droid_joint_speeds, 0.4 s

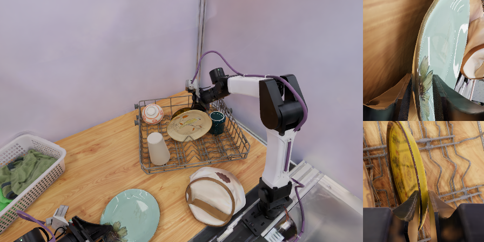R joints -15 109 83 -26 -45 -58, 479 -333 132, 60 56 -57, 77 -60 22, 8. L joints 6 100 27 14 60 -22, 255 177 22, 34 -84 -43, -4 -47 88, 23. Camera -47 89 684, 60 -41 -68, -57 -82 0

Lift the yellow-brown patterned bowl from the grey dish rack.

[0.00, -0.07, 0.01, -0.02, 0.00, 0.00, 1.00, 0.06, 0.01, 0.03, -0.11, 0.04, 0.10, 0.72]
